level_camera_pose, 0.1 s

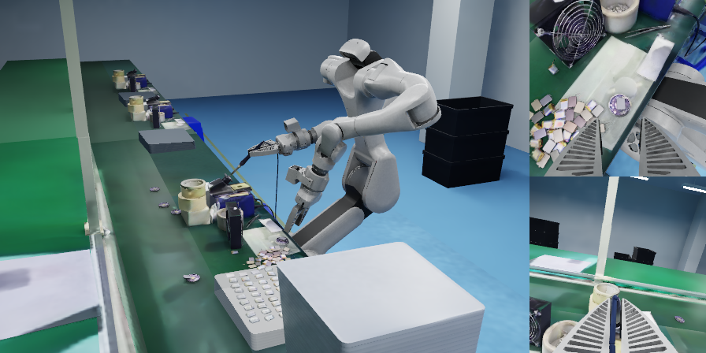R -50 617 1968, -94 17 -31, -33 -18 93, 13. L 99 786 1655, -32 92 22, 57 0 82, 59. Camera 865, 0 34 94, 100 0 0
R488654742406517469467482593013 L525696664468592522557500582059

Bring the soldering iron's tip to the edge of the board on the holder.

R485657741406516469467482593000 L525696664468592522557500582060
